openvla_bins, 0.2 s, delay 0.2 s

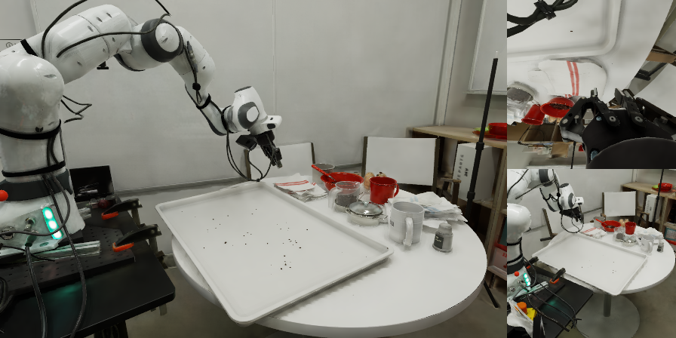R 98 -19 1285, 39 81 43, -41 -26 87, 47. Camera 451, -3 -96 -29

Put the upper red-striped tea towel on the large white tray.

128 128 128 128 128 128 136
